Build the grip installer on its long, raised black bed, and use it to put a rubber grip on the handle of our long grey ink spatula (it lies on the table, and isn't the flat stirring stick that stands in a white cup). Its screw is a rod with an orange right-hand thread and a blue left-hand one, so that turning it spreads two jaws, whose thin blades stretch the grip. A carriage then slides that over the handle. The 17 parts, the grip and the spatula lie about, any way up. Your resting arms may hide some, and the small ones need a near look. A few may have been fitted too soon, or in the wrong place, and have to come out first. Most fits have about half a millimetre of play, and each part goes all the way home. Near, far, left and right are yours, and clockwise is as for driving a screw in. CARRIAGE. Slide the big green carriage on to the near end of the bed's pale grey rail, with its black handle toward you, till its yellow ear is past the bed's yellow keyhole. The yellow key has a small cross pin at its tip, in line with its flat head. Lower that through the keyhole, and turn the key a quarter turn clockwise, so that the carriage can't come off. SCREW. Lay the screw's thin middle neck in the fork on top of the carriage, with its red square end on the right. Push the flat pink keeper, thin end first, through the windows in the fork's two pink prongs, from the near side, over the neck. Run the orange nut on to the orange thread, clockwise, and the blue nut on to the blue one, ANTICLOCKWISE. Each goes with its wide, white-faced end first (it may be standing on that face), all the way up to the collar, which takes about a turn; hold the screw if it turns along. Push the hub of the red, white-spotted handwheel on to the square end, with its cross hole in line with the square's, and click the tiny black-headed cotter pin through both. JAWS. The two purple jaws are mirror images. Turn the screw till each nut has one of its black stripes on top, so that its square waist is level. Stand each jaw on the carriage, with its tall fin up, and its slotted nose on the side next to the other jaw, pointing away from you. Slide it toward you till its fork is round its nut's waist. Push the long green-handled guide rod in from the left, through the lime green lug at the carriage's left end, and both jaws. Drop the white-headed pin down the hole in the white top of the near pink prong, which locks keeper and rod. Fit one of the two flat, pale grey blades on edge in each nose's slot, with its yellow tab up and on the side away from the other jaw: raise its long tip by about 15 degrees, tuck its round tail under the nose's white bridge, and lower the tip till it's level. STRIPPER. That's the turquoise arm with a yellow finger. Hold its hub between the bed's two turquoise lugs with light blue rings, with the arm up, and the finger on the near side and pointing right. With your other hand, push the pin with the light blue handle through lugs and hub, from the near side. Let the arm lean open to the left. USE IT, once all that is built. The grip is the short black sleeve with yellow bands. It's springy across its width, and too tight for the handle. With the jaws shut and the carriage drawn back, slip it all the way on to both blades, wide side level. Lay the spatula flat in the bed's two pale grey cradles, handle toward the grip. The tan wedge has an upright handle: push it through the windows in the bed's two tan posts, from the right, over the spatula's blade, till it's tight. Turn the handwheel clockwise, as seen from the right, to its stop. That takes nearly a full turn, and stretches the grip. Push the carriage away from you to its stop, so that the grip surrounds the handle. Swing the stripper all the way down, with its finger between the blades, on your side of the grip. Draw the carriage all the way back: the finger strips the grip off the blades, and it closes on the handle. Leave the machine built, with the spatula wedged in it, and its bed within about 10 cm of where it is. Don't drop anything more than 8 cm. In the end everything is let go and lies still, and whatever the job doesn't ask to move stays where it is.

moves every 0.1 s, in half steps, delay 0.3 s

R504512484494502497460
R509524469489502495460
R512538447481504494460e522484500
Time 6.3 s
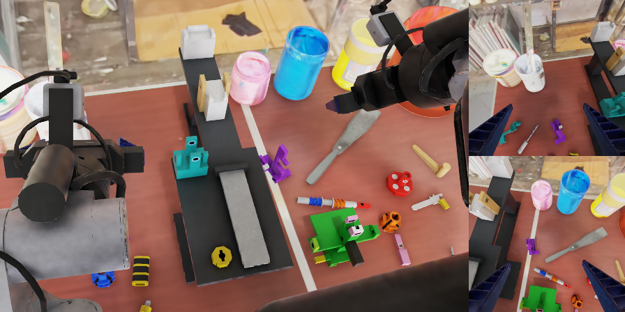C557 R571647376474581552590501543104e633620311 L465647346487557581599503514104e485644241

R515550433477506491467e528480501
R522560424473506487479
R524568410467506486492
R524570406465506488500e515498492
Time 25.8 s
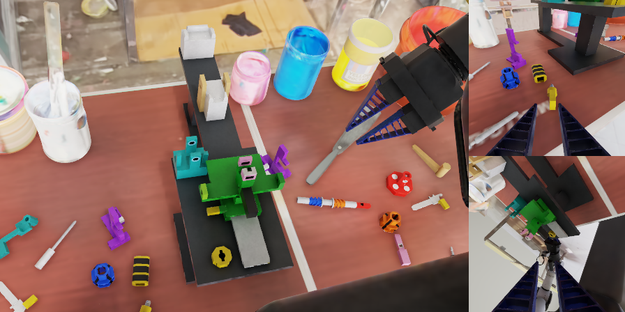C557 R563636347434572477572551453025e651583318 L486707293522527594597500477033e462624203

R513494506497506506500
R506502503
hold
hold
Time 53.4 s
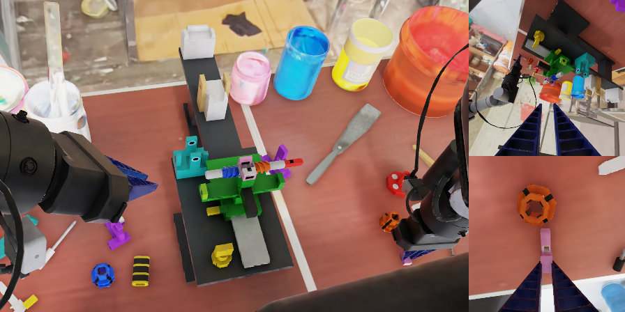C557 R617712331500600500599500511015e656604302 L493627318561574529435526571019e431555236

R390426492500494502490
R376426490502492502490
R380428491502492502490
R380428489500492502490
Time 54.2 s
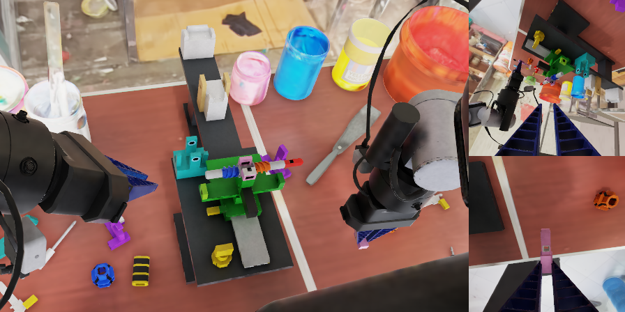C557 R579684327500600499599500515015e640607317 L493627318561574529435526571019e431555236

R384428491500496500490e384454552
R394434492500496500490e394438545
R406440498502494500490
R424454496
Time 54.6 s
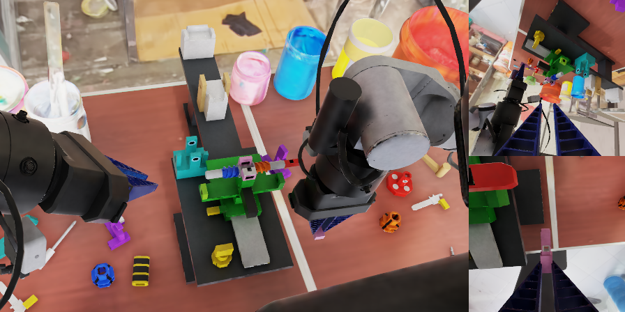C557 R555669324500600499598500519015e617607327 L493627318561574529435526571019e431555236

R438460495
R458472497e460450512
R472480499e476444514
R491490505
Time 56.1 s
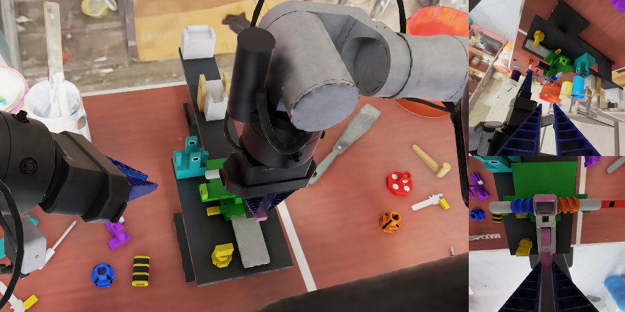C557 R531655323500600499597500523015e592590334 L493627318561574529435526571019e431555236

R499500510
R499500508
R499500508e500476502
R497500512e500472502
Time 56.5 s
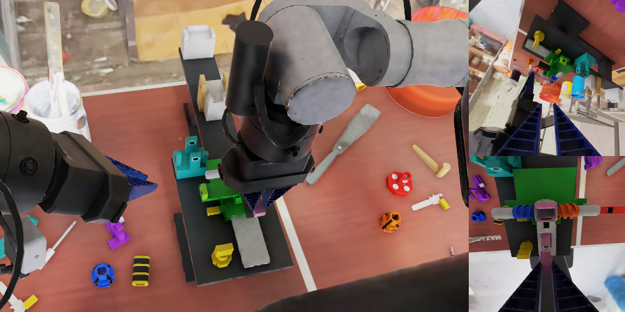C557 R530654325500600499597500523015e592584336 L493627318561574529435526571019e431555236

R498498518
R498498514
R497500512
R497500512
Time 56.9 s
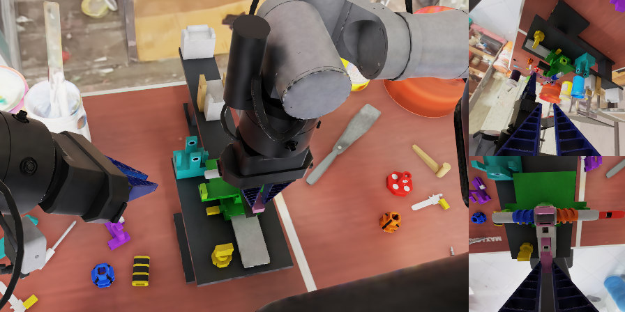C557 R530654327500600499597500523015e592581336 L493627318561574529435526571019e431555236

R497500508
R497498506e500484502
R497498508e498482502
R499500512
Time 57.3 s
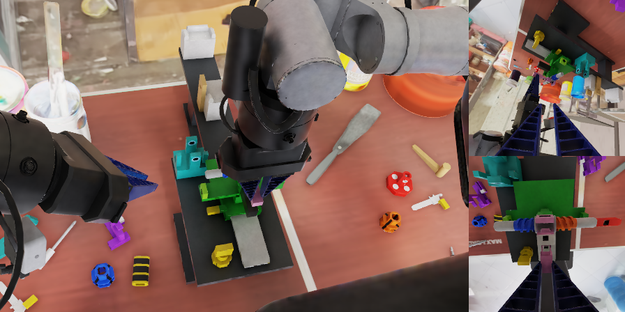C557 R530654329500600499597500523015e592580336 L493627318561574529435526571019e431555236

R499500512
R499500510
R497498510
R497498508
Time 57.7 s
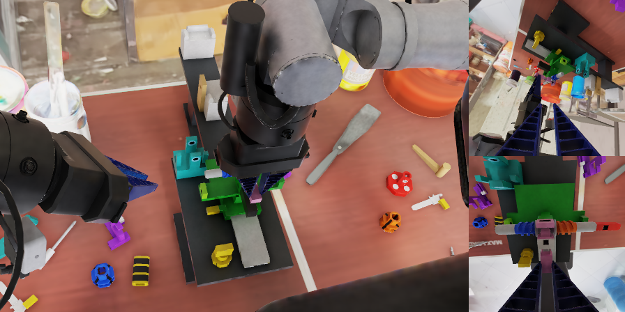C557 R529654331500600499597500523015e591579336 L493627318561574529435526571019e431555236

R497500506
R497500508
R499498506
hold
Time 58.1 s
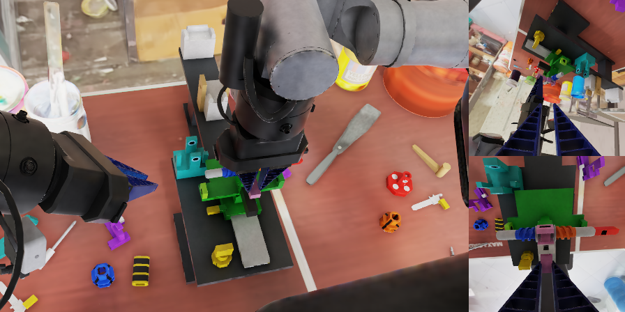C557 R529654333500600499597500523015e591579336 L493627318561574529435526571019e431555236

hold
hold
hold
R500500504
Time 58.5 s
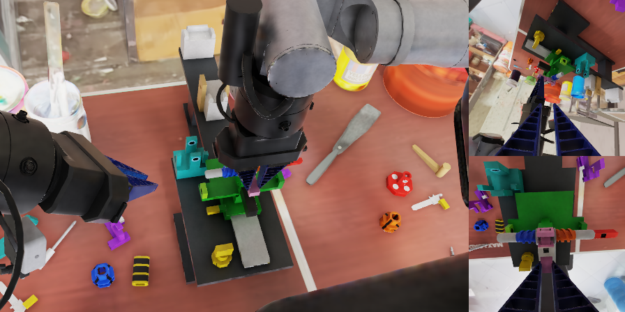C557 R529654333500600499597500523015e591579336 L493627318561574529435526571019e431555236

R499500506502498500490
R499500506
hold
hold
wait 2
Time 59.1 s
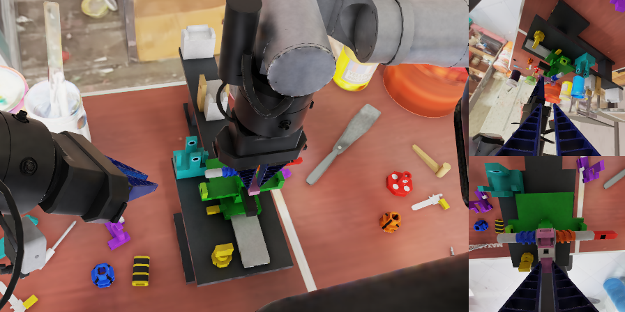C557 R529654334500600500597500524015e591578336 L493627318561574529435526571019e431555236

hold
hold
hold
R500500500500500500514 L501506506500488502516
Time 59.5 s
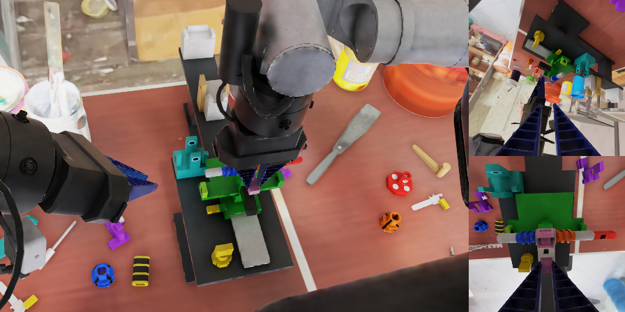C557 R529654334500600500597500524015e591578336 L493627318561574529435526571019e431555236

R500500498498500500510 L505514511502474504516
R500500498498500500507 L511520513500460496509
L514526516498450486500
R500492496 L517532514493446471500
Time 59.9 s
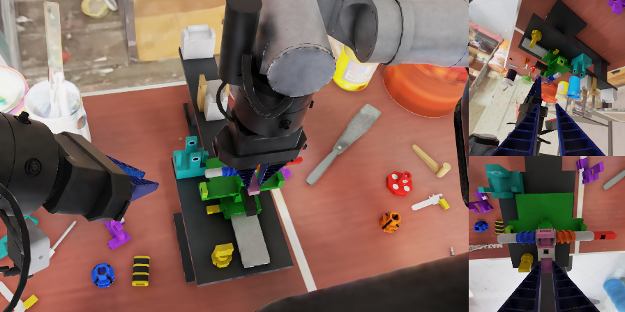C557 R529654334500600500597500524021e591578336 L492628319558574533430525567029e432555235

R500482498 L521532514490444459500
R500464500 L516536516488446448500
R500450500 L520534516488452440500
R531482507502496500500e534476506 L514538516485460434500
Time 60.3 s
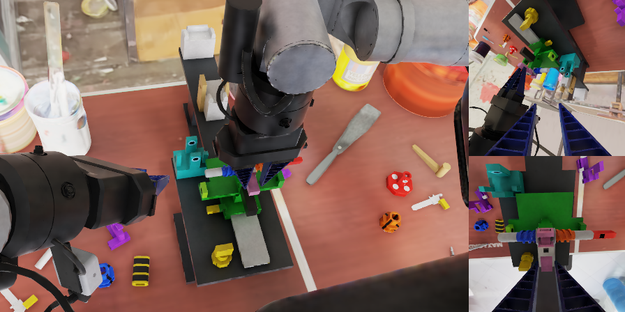C557 R529653334500600500597500524025e591578336 L494633324552568553414538535034e432556232

R565520513500490500500e565494509 L514534518488468430500
R599554515498486498500 L517538526487476414500e488584551
R609568516498486500500 L524548521484486404500e493606568
R617576515498486500500 L526554521476512405500e506612593
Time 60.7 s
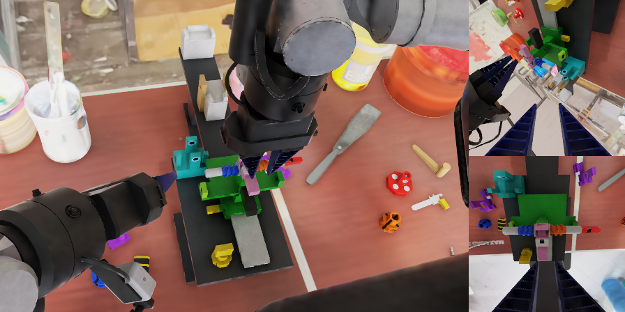C557 R532648335500600500597500526025e595574336 L497639328556552565429570505034e430562238

R613576514498486500500 L528560517474536411500e524622615
R613576512498484498500 L528562517468554426500e542620631
R613574514498484498500 L531566511464570442500e567624644
R613574514498486500500e587530463 L523560509467566456500e578618629
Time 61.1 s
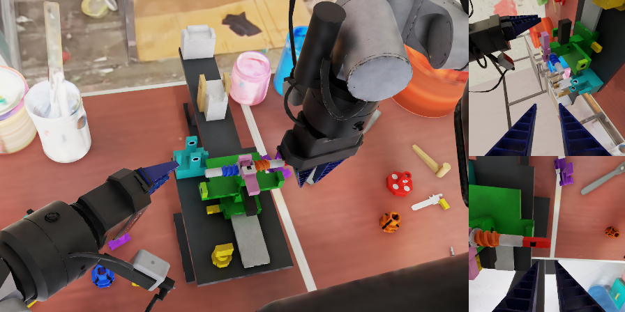C557 R555661340499600500593500536025e615578336 L499644334570525567470595496034e430577249

R615574515498488500500e583530459 L515552510469556468500e591616609
R613574512498488500500 L505538511480536484500e579590571
R613574518500486500500 L499524512489520491500e560564541
R607570516498488500500 L495512508496506498500
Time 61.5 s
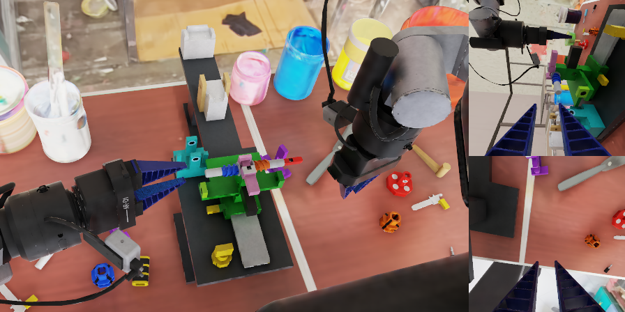C557 R578677344500600500588500548025e633583330 L504652336593504537502599483034e438595268

R599562513498492498500 L495506506
R579550511500494498500 L498500502
R568542507500494500500
R548528505500496500500
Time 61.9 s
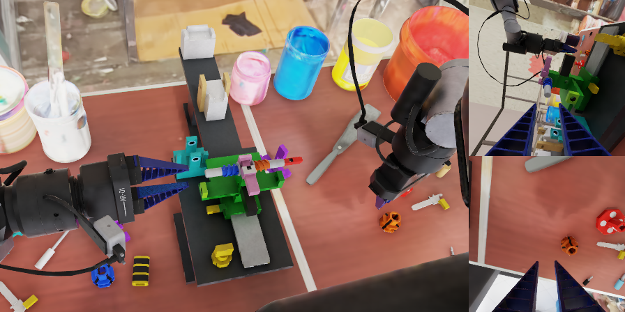C557 R597689348499600500582501557025e644586323 L505656338597500523506597475034e449607277

R534520502498498498500
R514510502
R506504499
hold
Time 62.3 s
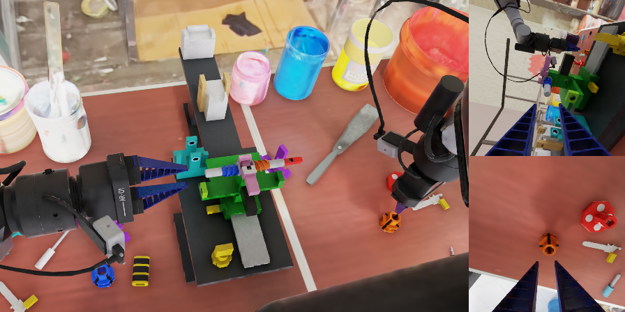C557 R611698350499600500579500561025e648587319 L505656338597501524505597475034e448607276

hold
R498516498500500500521
R498532498500500500521
R500540496498500500512
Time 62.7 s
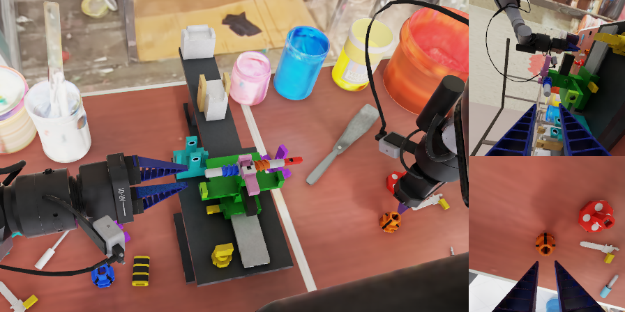C557 R613699350500600500579500561025e648588319 L505656338597501524505597475034e448607276

R502538498
R502532498
R502526498
R504518500
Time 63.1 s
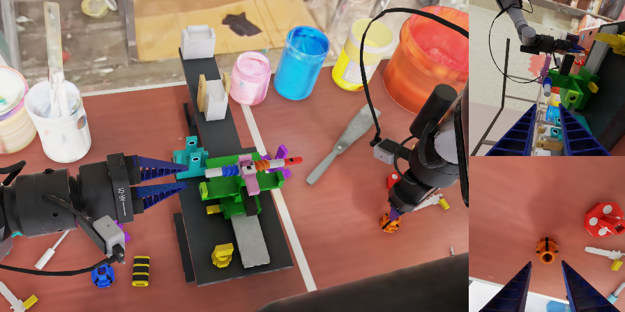C557 R612705350499600500579501562045e646591320 L505656338597501524505597475034e448606276

R502512500
R502506498
R502504498
hold
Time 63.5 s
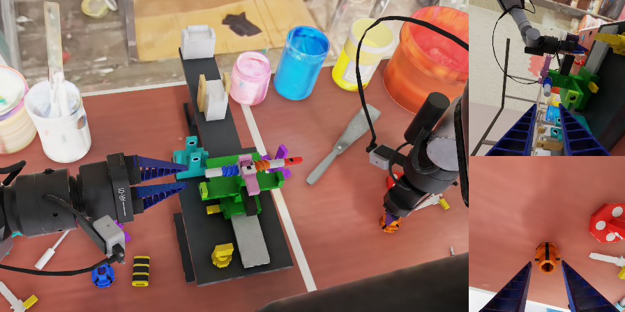C557 R612709350500600499579501561045e645594320 L505656338597501524505597475034e448606277

hold
hold
R500502498500500500460
R500500500500500500460
R500500500500500500469
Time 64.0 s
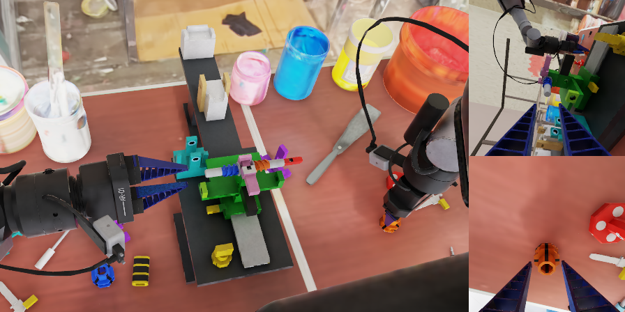C557 R612710350500600499579501561045e645595320 L505656338597501524505597475034e448606277

R500500500500500500477
R500500500500500500477
R500500500500500500477
hold
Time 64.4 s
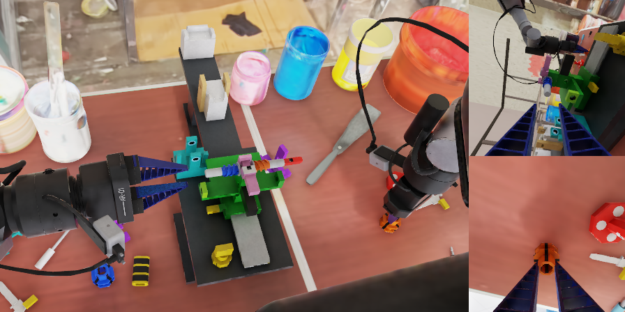C557 R612710350500600499579501561023e645594320 L505656338597501524505597475034e448606277

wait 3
R500480500
R500458500
R479440504498500514490
R459432504497498530490
R437428505493498549490
R421430503489498563490
R420430511489500567490
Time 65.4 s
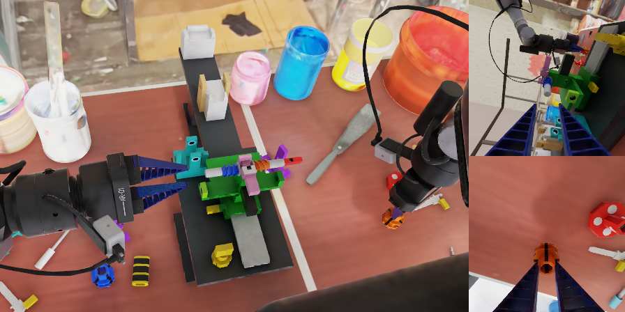C557 R611703349496600498579505562023e647590319 L505656338597501524505597475034e448606277

R422432510489500567490
R422432510489500567490
R423432508487500567490
R422432510487500567490
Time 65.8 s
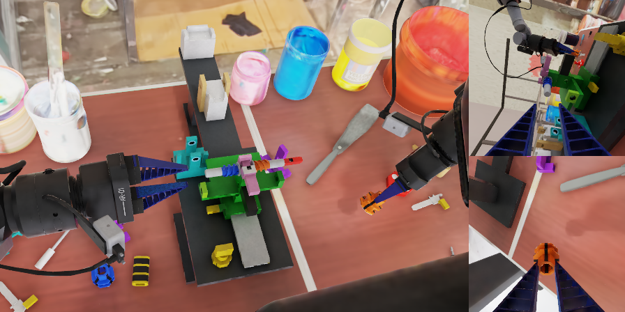C557 R592686349448585488563547562023e653588314 L505656338597501524505597475034e448606277

R423432508487500567490
R429436508487500561490e435586505
R437442509488500555490e421578509
R449450510491502545490
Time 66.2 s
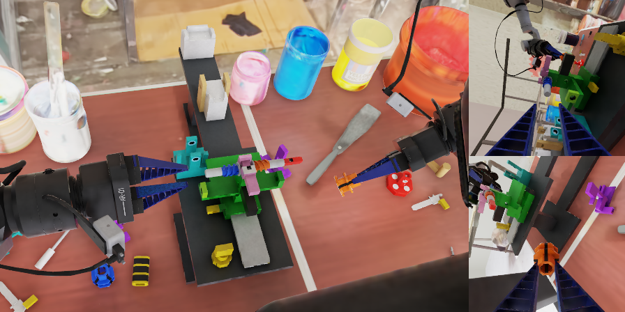C557 R574671350414547480529577557023e648601314 L505656338597501524505597475034e448606277

R459460510494502538490
R471472507497500526490
R481484506496500516490
R493490507499500508490
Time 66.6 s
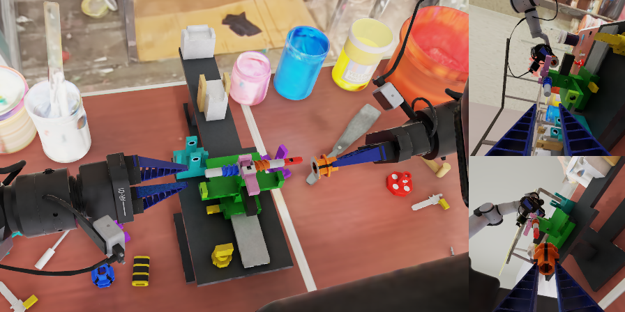C557 R562659350403510476497586550023e634615316 L505656338597501524505597475034e448606277

R497496506
hold
hold
hold
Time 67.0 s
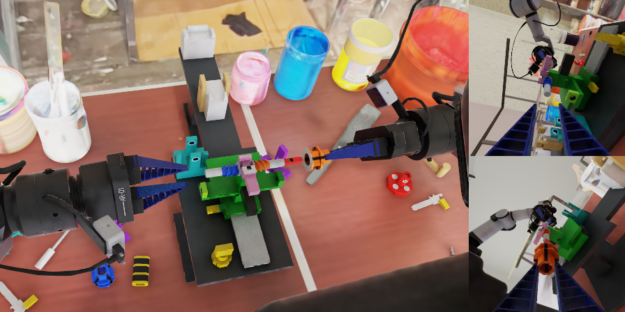C557 R558656351403500476487586549023e624617319 L505656338597501524505597475034e448606277

R492500497
R485500494500502500490
R483498492e524510481
R483496492
R482496496
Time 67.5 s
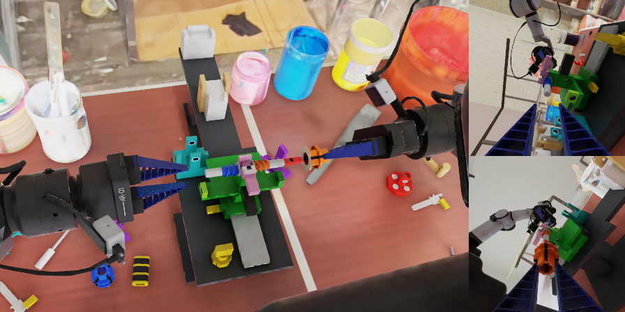C557 R557656351403500476488586549023e624617319 L505656338597501524505597475034e448606277

R482500496
R484500496
R488498497
R490500497
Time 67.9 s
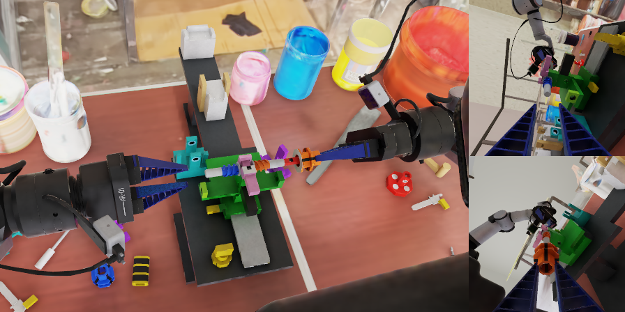C557 R554656349403500477488586549023e628619316 L505656338597501524505597475034e448606277

R490500499
R490500499e493512491
R490500497e491514491
R486494500
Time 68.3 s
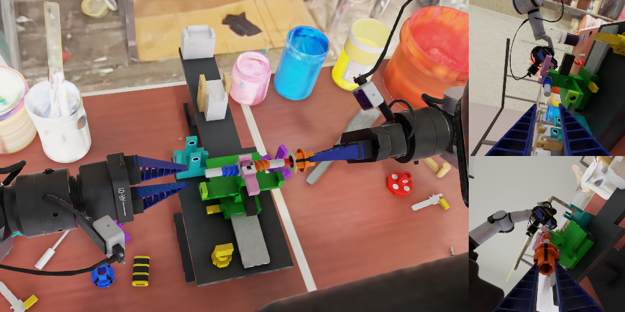C557 R551656349403500477488586549023e628619315 L505656338597501524505597475034e448606277

R482498498
R481500494
R490500497
R490500497
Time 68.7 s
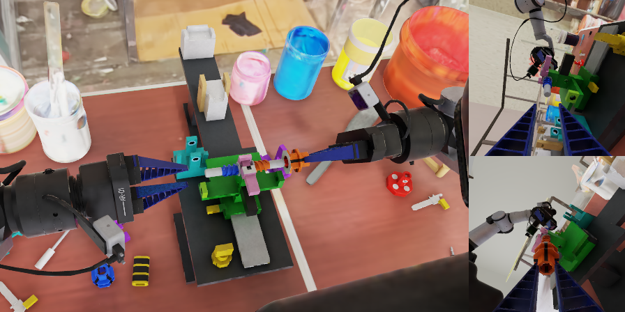C557 R549656348403500477488586549023e627621314 L505656338597501524505597475034e448606277

R486500496
R485500494
R488500497e489514491
R490500497e489514491
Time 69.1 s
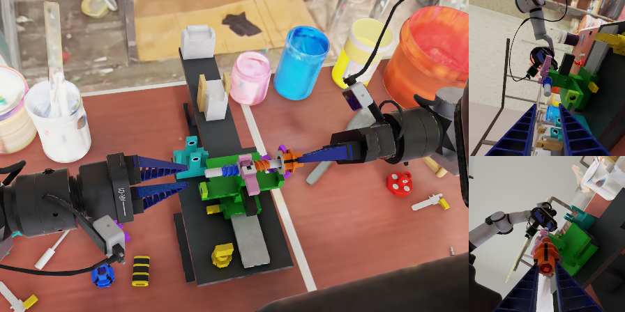C557 R546656348403500477488586549023e627622313 L505656338597501524505597475034e448606277

R492494501
R492498499
R490500499
R490500497
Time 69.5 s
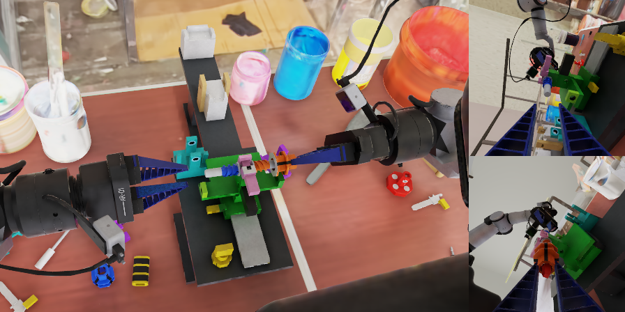C557 R544656347403500477488586549023e626624312 L505656338597501524505597475034e448606277

R490500497
R490500497
R492502497
R494502497e489510495
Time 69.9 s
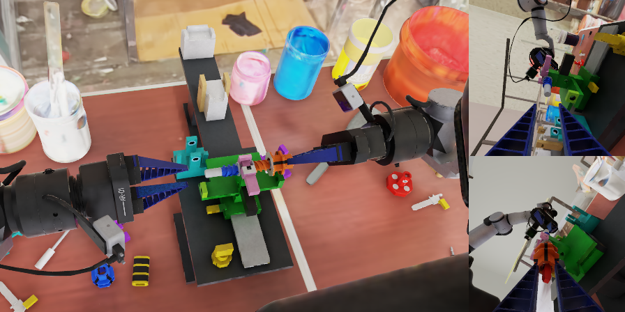C557 R542656347403500477488586549023e626624311 L505656338597501524505597475034e448606277

R492500497e489512493
R494496501
R494498499
R492500499
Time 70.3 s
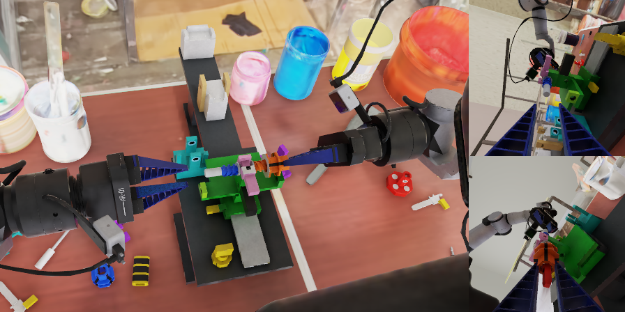C557 R541656346403500477488586549023e625625311 L505656338597501524505597475034e448606277

R492500499
R492498499
R492498499
R492498499
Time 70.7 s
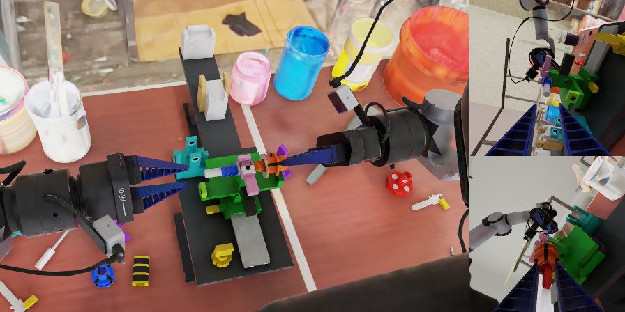C557 R540656346403500477488586549023e624626310 L505656338597501524505597475034e448606277

R492498497
R492498497
R492498499
R492498499
R492498499
R492498497
R492498497
R492498497
R492498497
R494498497
R494498497 L514498504492500499500
R492498497 L528496505486500498500
R492498497 L536496506492500499500
R492498497 L536498506
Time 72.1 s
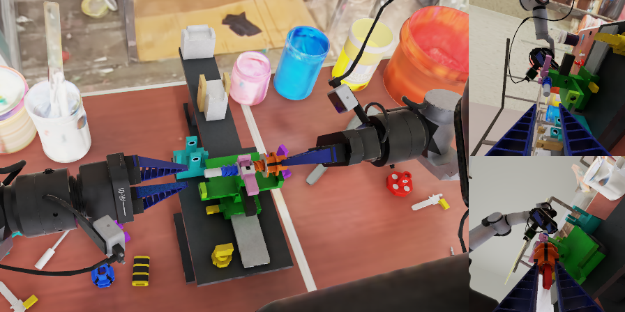C557 R540656346403500477489586549023e625626310 L505656338597501524505596474034e448606277

R494498497 L530500505
R494498497 L524498505
R492498497 L518498504
R492498497 L514498504
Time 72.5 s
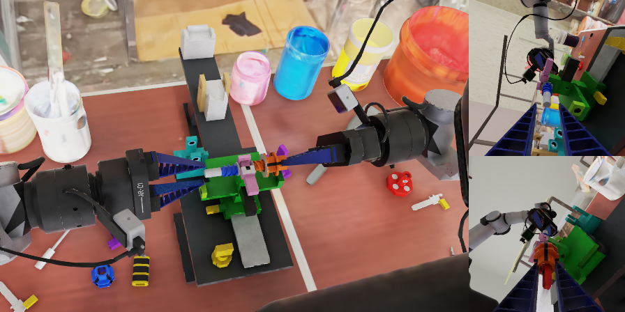C557 R540656346403500477489586549023e625626310 L512655339597502524505595470034e448604277

R494498497 L508500503
R494498497 L504500500
R492498497 L502498502
R492498497 L502498502
